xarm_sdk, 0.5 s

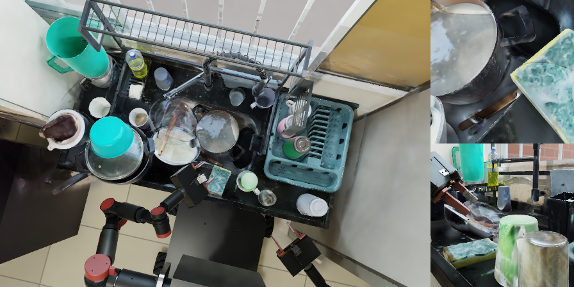R 239 -200 167, 63 76 17, 77 -63 -1, 70. L 397 134 117, 60 -41 -68, -70 -68 -21, 70. Camera 365 88 1422, 12 3 -99, 22 -97 0
right.set_servo_cartesian([238.6, -199.7, 167.5, -3.4, -80.0, -126.0])
right.set_gripper_position(850)
left.set_servo_cartesian([397.2, 134.2, 116.9, -162.9, -44.4, -57.9])
left.set_gripper_position(850)

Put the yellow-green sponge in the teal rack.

right.set_servo_cartesian([238.6, -199.8, 167.5, -3.4, -80.0, -126.0])
left.set_servo_cartesian([350.1, 148.2, 102.0, -186.9, -29.1, -30.2])
